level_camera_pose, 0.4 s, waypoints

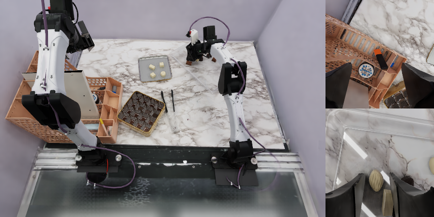R 170 818 813, -57 65 51, 66 -1 75, 40. L -352 546 568, -32 77 55, 87 0 50, 86. Camera 839, 0 88 48, 100 0 0
R542704453443565551566499575040 L412637392468577555587500550086

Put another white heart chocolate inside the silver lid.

R543703453443565551566499575041 L412637392468577555586500550086
